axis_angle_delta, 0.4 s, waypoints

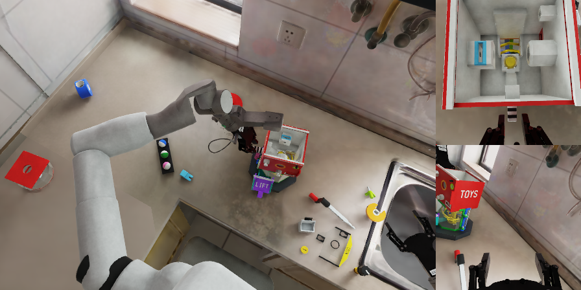R 447 -341 228, 67 73 -15, 72 -59 37, 67. L 488 106 160, 12 -48 -87, -97 -23 -1, 24. Camera 99 26 1024, 36 19 -91, 47 -88 0

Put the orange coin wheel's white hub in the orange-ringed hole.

right position: 3.7 -0.8 -4.5; rotation: -0.01 0.82 -0.57 25.5; gripper: 7.0
left position: -2.3 7.4 4.6; rotation: -0.78 -0.14 0.61 16.1; gripper: 2.5
